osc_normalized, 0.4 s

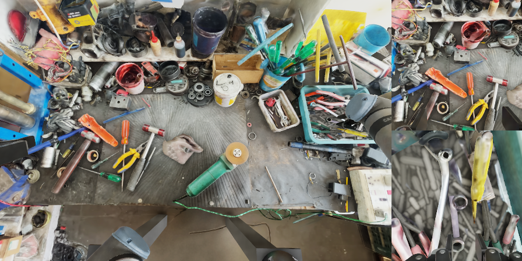R 558 -593 59, 5 13 -99, -94 33 0, 30. L 376 362 428, 49 -1 -87, 0 -100 1, 88. Camera 294 -10 795, 28 1 -96, 2 -100 -1

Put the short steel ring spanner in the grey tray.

[0.026, 0.031, 0.007, 0.003, 0.002, 0.008, 0.32, 0.000, 0.000, 0.000, 0.000, 0.000, 0.000, -1.00]
